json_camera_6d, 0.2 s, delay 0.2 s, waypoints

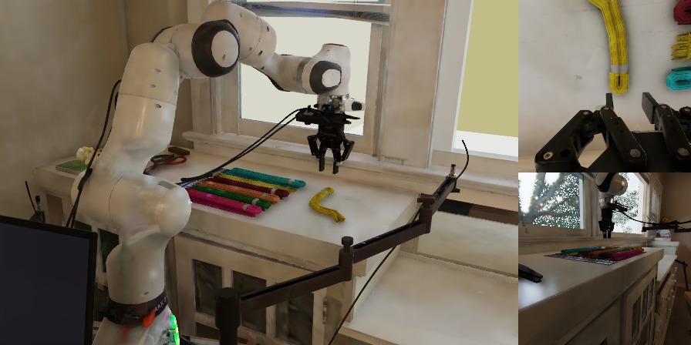R 201 -12 1426, -1 95 30, -82 -18 54, 41. Camera 513, 1 -95 -32
{"arm": {"position": [0.201, -0.012, 1.426], "rotation": [-0.567, 0.238, -0.788, -0.824, -0.181, 0.538], "gripper": 0.041}}

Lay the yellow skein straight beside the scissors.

{"arm": {"position": [0.196, 0.027, 1.428], "rotation": [-0.575, 0.255, -0.778, -0.818, -0.183, 0.545], "gripper": 0.041}}
